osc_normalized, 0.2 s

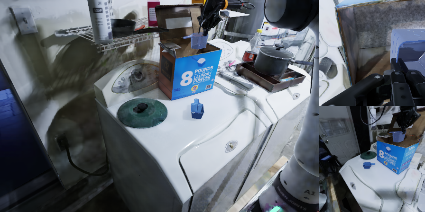R 651 -255 314, 15 -1 -99, 28 96 3, 3. Camera 6 527 563, 65 -49 -58, -60 -80 2

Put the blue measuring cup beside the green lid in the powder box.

[0.010, -0.003, -0.182, 0.002, 0.022, 0.001, 1.00]
